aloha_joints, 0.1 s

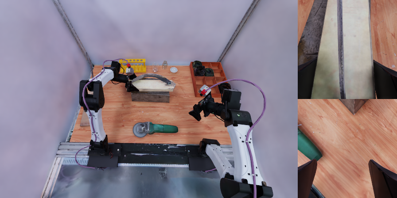R joints -6 44 51 -54 -41 -36, 205 -234 220, 57 59 -57, 72 -70 0, 87. L joints -5 124 96 -47 72 71, 428 112 132, -1 -96 -28, -100 0 5, 84. Camera -116 13 857, 51 2 -86, 2 -100 -2
[-0.092, 2.158, 1.672, -0.812, 1.265, 1.246, 0.97, -0.103, 0.776, 0.884, -0.943, -0.709, -0.622, 1.00]

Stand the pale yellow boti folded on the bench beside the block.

[-0.091, 2.118, 1.710, -0.835, 1.320, 1.244, 0.50, -0.103, 0.776, 0.884, -0.943, -0.709, -0.622, 1.00]
